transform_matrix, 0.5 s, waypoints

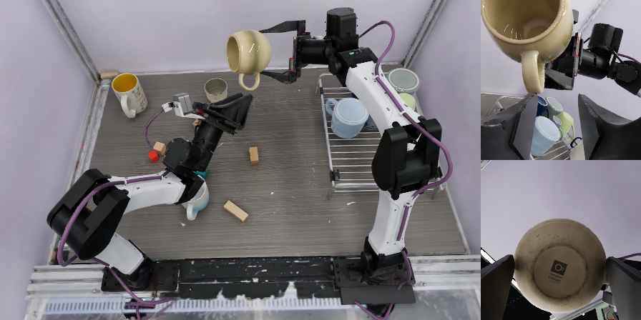R 462 -41 354, 37 90 -24, -60 3 -80, 89. L 341 20 331, 77 -45 44, -63 -47 62, 42. Camera -178 0 942, 50 3 -87, -1 -100 -5
right matrix: 0.714 -0.596 0.368 0.462 -0.440 0.027 0.898 -0.041 -0.545 -0.803 -0.243 0.354; gripper: 0.089
left matrix: 0.076 -0.628 0.774 0.341 0.760 -0.466 -0.453 0.020 0.645 0.623 0.442 0.331; gripper: 0.042

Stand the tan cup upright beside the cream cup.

right matrix: 0.782 -0.512 0.356 0.447 -0.389 0.045 0.920 -0.041 -0.487 -0.858 -0.164 0.393; gripper: 0.049
left matrix: 0.077 -0.628 0.775 0.341 0.760 -0.467 -0.453 0.019 0.646 0.623 0.441 0.330
